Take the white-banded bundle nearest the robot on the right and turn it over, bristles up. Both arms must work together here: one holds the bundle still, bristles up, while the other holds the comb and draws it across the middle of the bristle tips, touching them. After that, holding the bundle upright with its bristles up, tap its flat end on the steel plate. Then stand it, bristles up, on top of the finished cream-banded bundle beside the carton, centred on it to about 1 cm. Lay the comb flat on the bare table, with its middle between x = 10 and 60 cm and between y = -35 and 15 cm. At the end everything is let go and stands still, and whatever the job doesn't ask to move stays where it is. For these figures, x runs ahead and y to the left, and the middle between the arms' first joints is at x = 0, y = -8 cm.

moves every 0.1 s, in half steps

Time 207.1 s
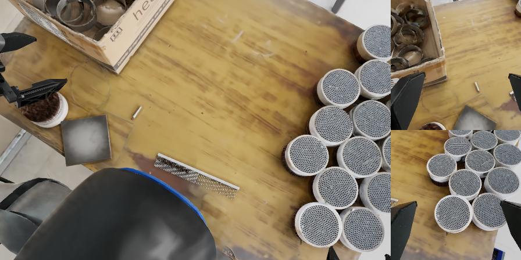C577 R558626229508558581599504487082e528624177 L443610300566557549562495422082e404606249

R498510505503506496500 L507508505505504502500
R498522510505514493500 L515514510509506504500
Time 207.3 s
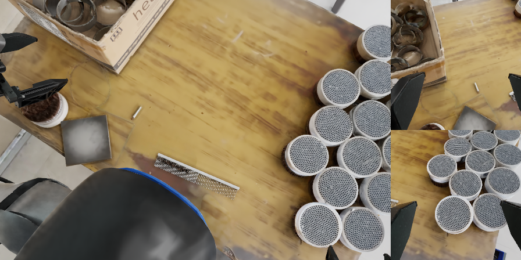C577 R558626230508558581599505486082e528625177 L444610300567556549562495421082e404606249

R499530514506520490500 L534532521521514509500
R499530516504520486500 L550548530530520514500
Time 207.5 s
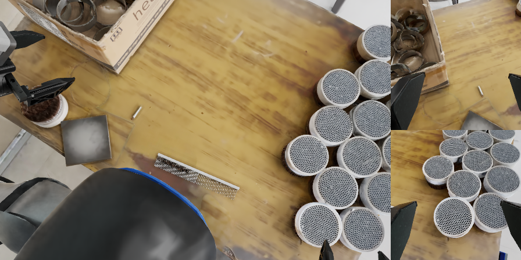C577 R558630231516555582598504478082e523629179 L446613302568554550559502419082e405609249

R499526516502518487500e454518504 L562560535536526517500e508536494
R499524514502516487500e452494478 L567564537540530520500e507528496
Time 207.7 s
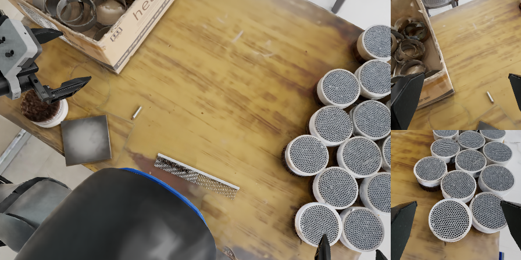C577 R558633232524554581596500471082e519631179 L451619306569552551553513416082e406613249

R493524517504514491500 L571562535542532519500
R492524523507514492500 L574560533543532518500
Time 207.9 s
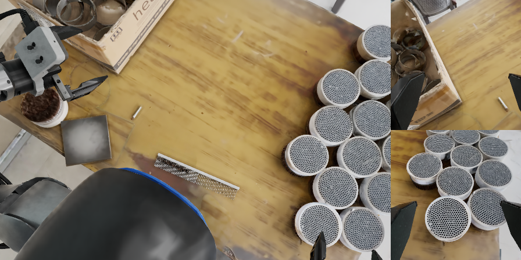C577 R558636232530554579594498466082e515629176 L456624309570550551545525414082e406615249

R494528528506520495500 L582554527546534519500
R494534528504524495500 L585550521549534520500
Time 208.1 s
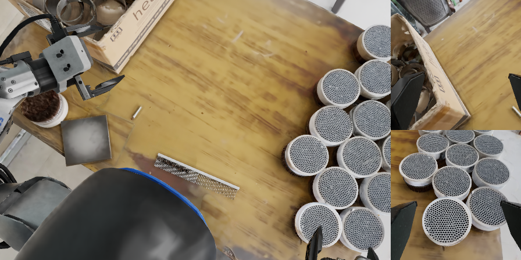C577 R559639234537553577591496459082e512627174 L463629312572547551536538415082e408617251

R496548527502532504500 L594542511555538523500
R500558525497538508500 L603534502558542524500
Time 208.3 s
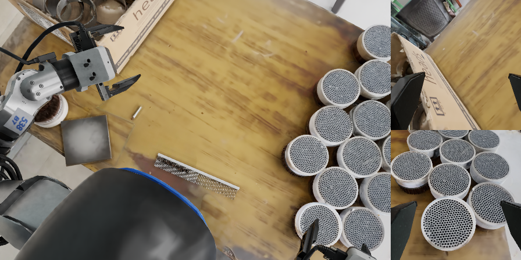C577 R559642235542553574588496452082e510626173 L469632314574544551528549417082e408618254

R502570521492546515500 L612520486560544525500
R503582514483550520500 L615510473560544525500
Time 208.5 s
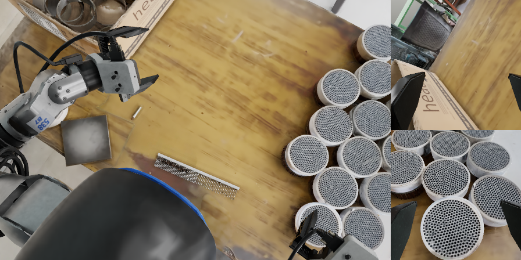C577 R560649238552556565578500437082e510631178 L480633314578540549510568428082e411617261

R501570506485542519500 L605504467555542523500
R500554500485530515500 L598500462551540520500
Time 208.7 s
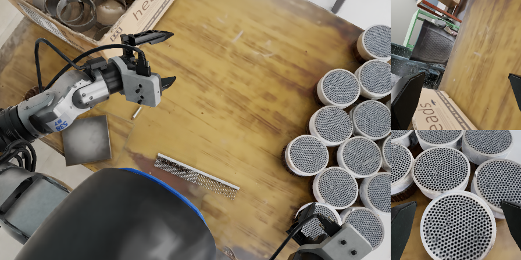C577 R560655239556562556569502428082e509635185 L489633313581537546497580440082e413617267

R500528496490516507500 L570502470535528515500
R499510498494506501500e507500501 L548504475524520512500
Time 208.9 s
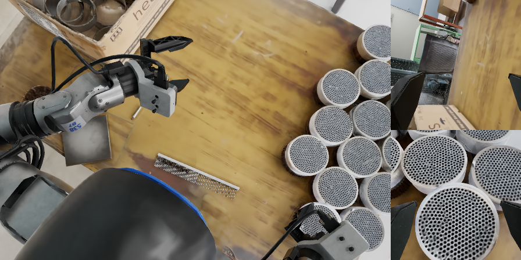C577 R560657239557564552566502425082e509637187 L495633311583536543491585448082e416617270

Re508494489 L521502484513510507500
R495496507 L512496489508506503500
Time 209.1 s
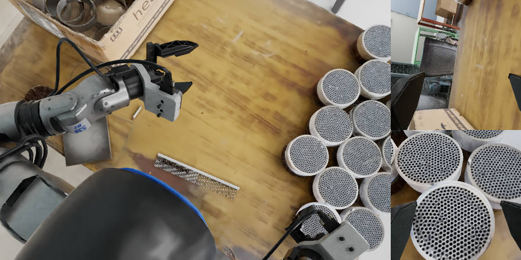C577 R561658238558565549565500424082e510636186 L497635310582537542486586451082e417617272

R494496510 L506490495506504499500
R497496506 L506486495505504497500
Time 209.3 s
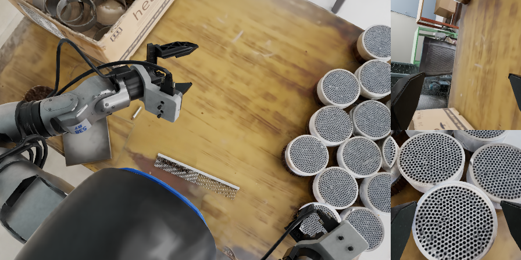C577 R561658239557565550565500424082e510636186 L497635310582538542486586451082e417617272

R497496504 L507484496505504497500
R499496503 L505486497505502497500
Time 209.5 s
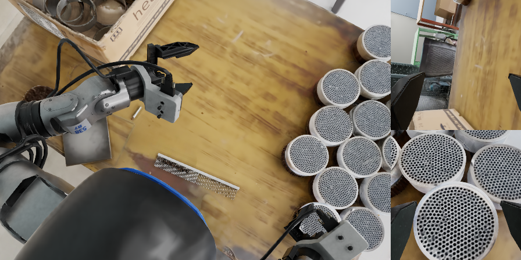C577 R560657239557565550566500425082e510636185 L497635309583537542486586452082e417617272

R499496503 L505486497
L504490498
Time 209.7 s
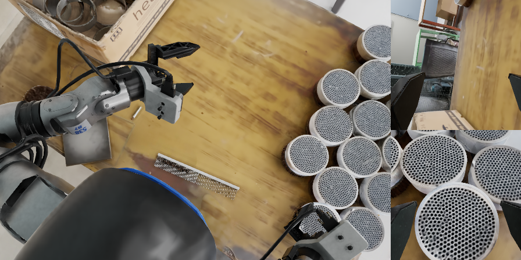C577 R560657239557564551566500425082e510636185 L497634309583537542486587452082e417617272

L502494499
hold
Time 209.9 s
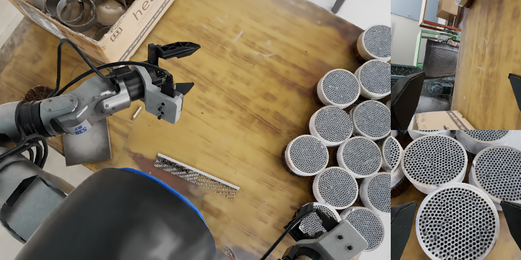C577 R560657239557564551566500425082e510636185 L498633309583536542486587453082e417617272

hold
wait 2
R501506497
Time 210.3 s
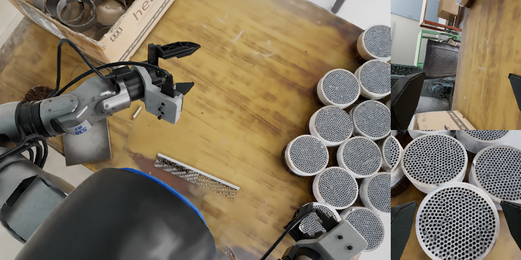C577 R560657239557564551566500425082e510636185 L498633309583536542486587453082e417617272

R500510496
R501512497
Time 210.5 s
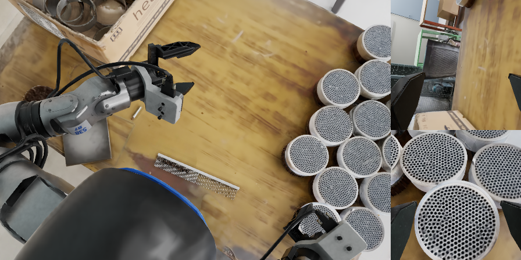C577 R560658239557564551566501425082e509635185 L498633309583536542486587453082e417617272

R502514499
R503514501
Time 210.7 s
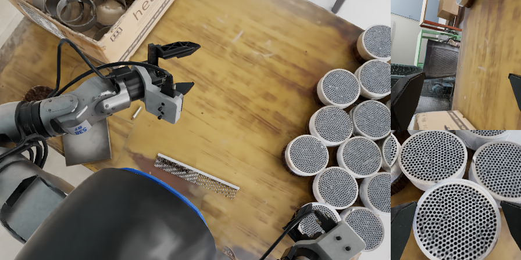C577 R560659239557564551566501425082e509635184 L498633309583536542486587453082e417617272

R502514499
R500514500e504492486
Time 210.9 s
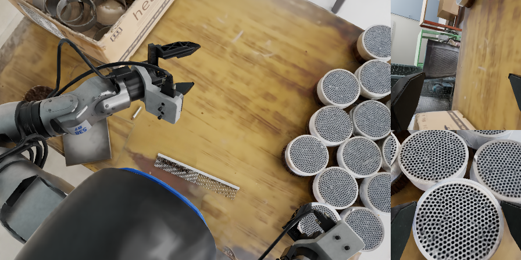C577 R560660239557564552566501425082e509635183 L498633309583536542486587453082e417617272

R501516497e506492486
R498522496
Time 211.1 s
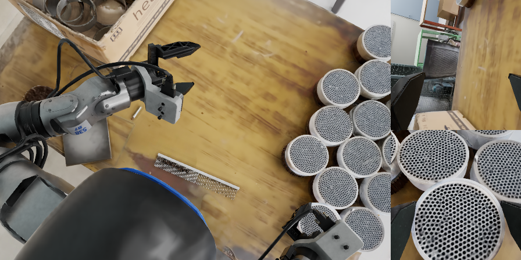C577 R560660239557563552567501425082e509634182 L498633309583536542486587453082e417617272

R493528495
R493528495
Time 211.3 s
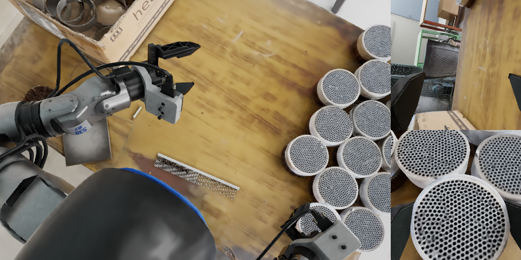C577 R560662239558563552566501425082e509633182 L498633309583536542486587453082e417617272

R492528493
R493522495
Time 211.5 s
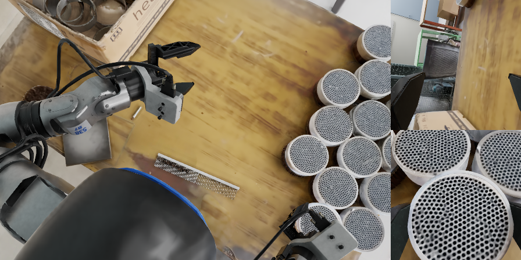C577 R560663239558563552566501425082e508633181 L498633309583536542486587453082e417617272

R495518494
R495512494497500504460
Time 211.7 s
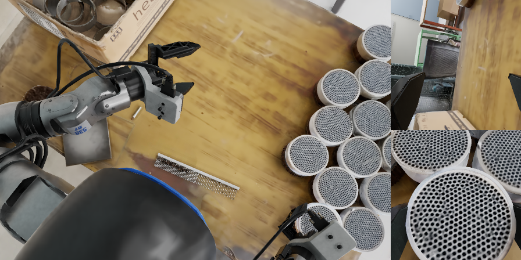C577 R560664239558563552566501425079e508633181 L498633309583536542486587453082e417617272

R495510496497500504460
R495508496497500504460
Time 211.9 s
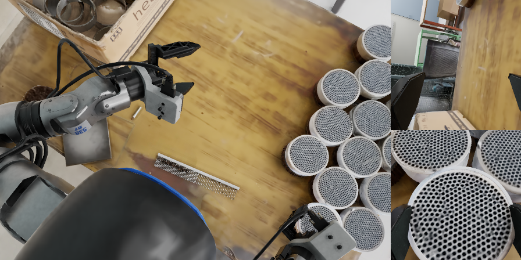C577 R560664239558563552566501425076e508633181 L498633309583536542486587453082e417617272

R495508496497500504460
R495508496497500504460
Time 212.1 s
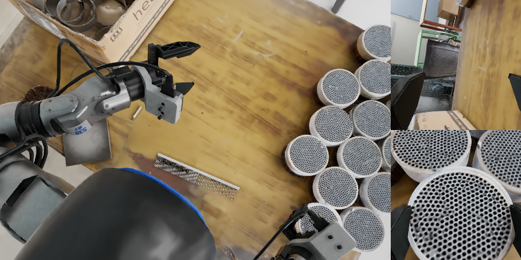C577 R560664239558563552566501425076e508633181 L498633309583536542486587453082e417617272

R495496494 L504502500512504501500
R492482493 L511502499523508501500
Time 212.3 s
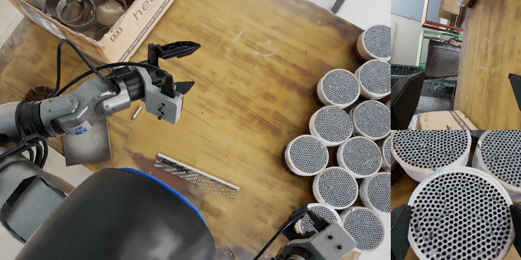C577 R559664238557564551566501425076e508633181 L498633309584534543486589457082e417617272

R474456502504490503490 L520508494548514502500
R460432514511482503490 L526510493566518501500
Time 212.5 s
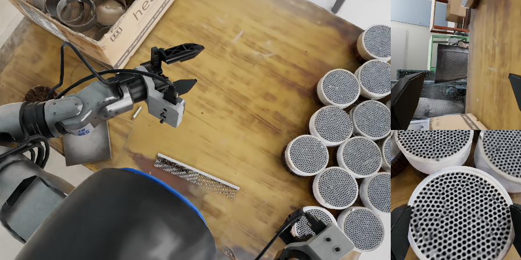C577 R556662237554567552568502427076e507632180 L500632309585527544485595471082e418618272

R449426536518470504490 L531514490580522501500
R441436547521464505490 L535516489583524504500
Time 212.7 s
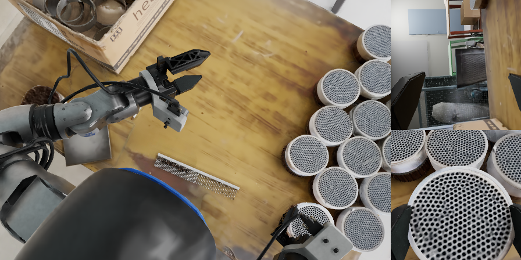C577 R552657240548565559574505433076e509630178 L502632309588516545484599496082e419620272

R439450552519462506490 L535520486586526504500
R437448565523462506490 L535522484588526503500
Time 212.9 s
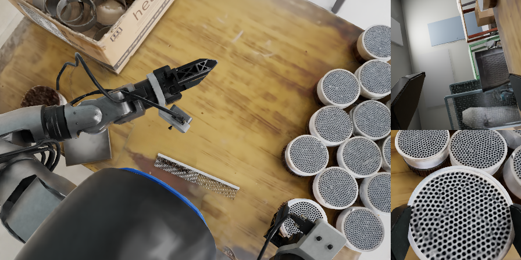C577 R548655241542565563580506441076e514626173 L505632308590507542484597516082e421622273

R441446585523460506490 L534522482589526505500
R447448596520458503490 L534524482590526504500
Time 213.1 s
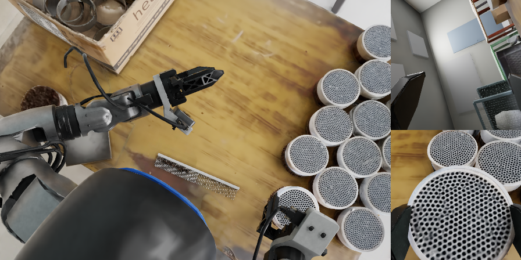C577 R543651247532563571587509452076e523621172 L508633307593497536487589543082e424625274

R457454602513460500490 L534522482590526504500
R466466590504464495490 L535524484590524504500
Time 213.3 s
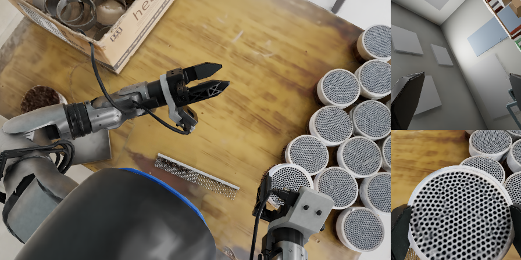C577 R538645259521557579594511468076e534624181 L512633305596487524492570571082e429628275

R474478584495466491490 L534522487590524504500
R480480583494466489490 L534522487590524504500
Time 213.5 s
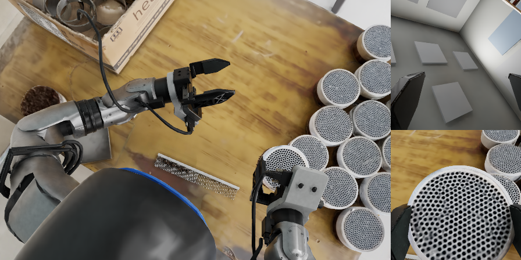C577 R536643267514557581597507478076e540625190 L515634304598482512498547588082e433630277

R483482588493466488490 L532522488588522503500
R487482591493466488490 L531524486588522503500
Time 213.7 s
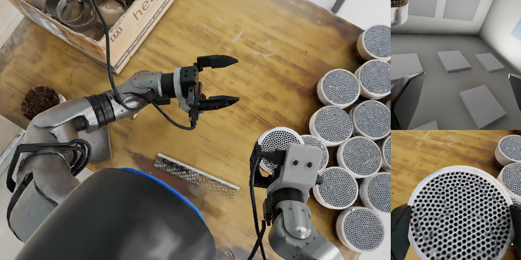C577 R534641275507557582599503490076e545624200 L518635303598480501504522597082e439630279

R488478601495464487490 L523520488570518504500
R485474609495460487490 L515520490552514504500
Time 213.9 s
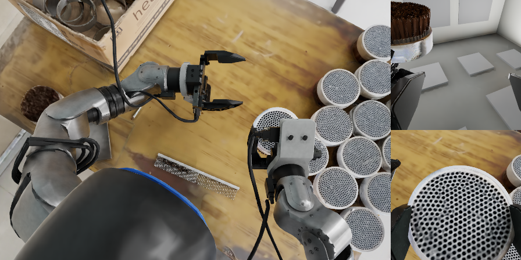C577 R532639284498559581600499503076e548622210 L520636302598482491509501600082e444629282

R490472609496462484490 L507516492524508503500
R499474605498468483490 L505508497511502499500
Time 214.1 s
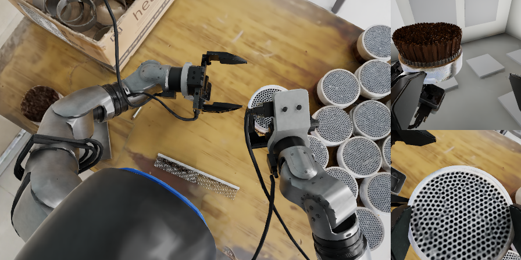C577 R530637293490561579599495516076e550619220 L520637301598484488511494599082e446629282

R503478578500478487490
R507478557503486489490 L504498500e508488511
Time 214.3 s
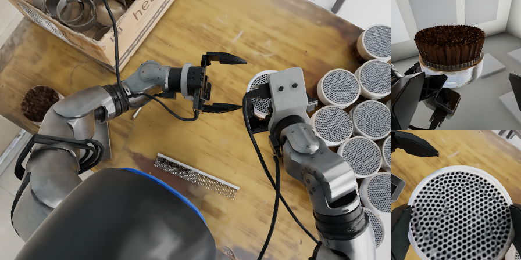C577 R529638298487563576597492524076e550615226 L521638300598483487512493599082e446628283

R509478534506494495490 L504500500e507486512
R507474526510500497490
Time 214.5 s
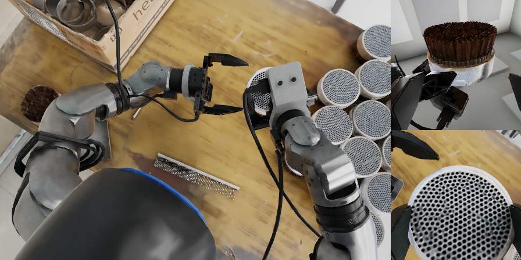C577 R530639299486565575596491526076e550614228 L521638300598483486513493599082e447627283

R506470520512502501490 L501502506
R506466520513502500490 L500498504
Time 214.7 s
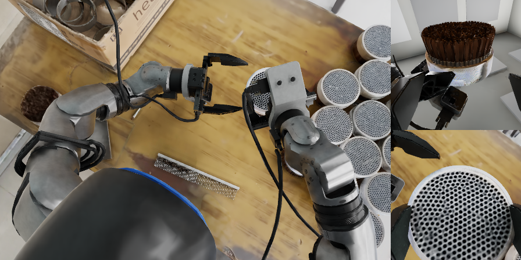C577 R529639299485565574596492526076e550615228 L521638300598483487512493599082e447627283

R508466519512502498490
R508466519512502498490
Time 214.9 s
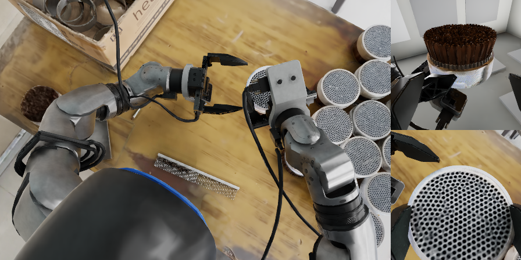C577 R529638300485564575596491526076e550614228 L521638300598483488512494599082e447627283

R507472514511502499490
R507480510507502501490
